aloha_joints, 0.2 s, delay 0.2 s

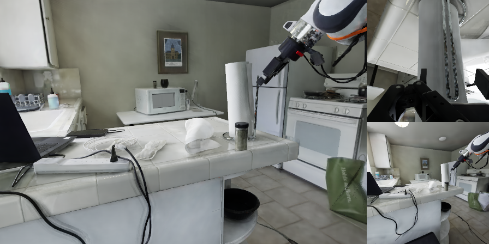R joints 9 -24 -19 -146 9 161 -28, 550 -87 215, 64 7 -77, -13 99 -2, 66. Camera 231 693 248, 66 -72 -21, -75 -67 -3
[0.158, -0.423, -0.335, -2.541, 0.154, 2.816, -0.481, 0.75]

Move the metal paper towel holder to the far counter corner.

[0.164, -0.370, -0.322, -2.507, 0.172, 2.833, -0.446, 0.75]
